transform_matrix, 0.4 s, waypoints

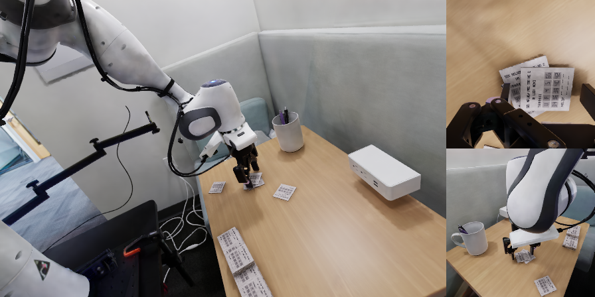R 502 228 14, 0 0 -100, 67 74 0, 77. Camera 379 -370 503, 11 87 -49, 87 -32 -37
matrix: -0.738 0.674 -0.002 0.502 0.674 0.738 0.001 0.228 0.002 -0.001 -1.000 0.014; gripper: 0.077

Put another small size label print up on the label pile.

matrix: -0.739 0.673 -0.002 0.502 0.673 0.739 0.000 0.228 0.002 -0.001 -1.000 0.015; gripper: 0.038
